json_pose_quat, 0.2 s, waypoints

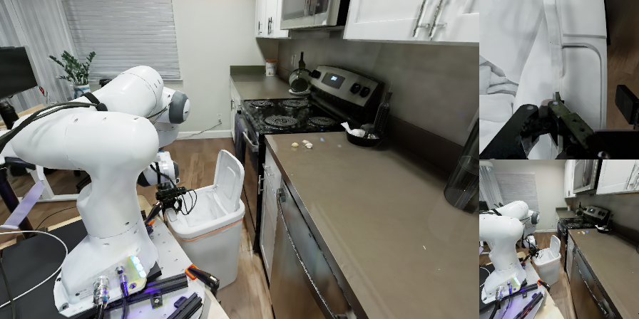R 250 430 -361, -12 -26 -96, -98 16 8, 55. Camera -24 -484 458, 54 69 -47, 79 -62 0
{"arm": {"position": [0.250, 0.430, -0.361], "rotation": [0.132, 0.647, -0.749, 0.061], "gripper": 0.055}}

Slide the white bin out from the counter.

{"arm": {"position": [0.207, 0.450, -0.360], "rotation": [0.131, 0.623, -0.769, 0.049], "gripper": 0.053}}
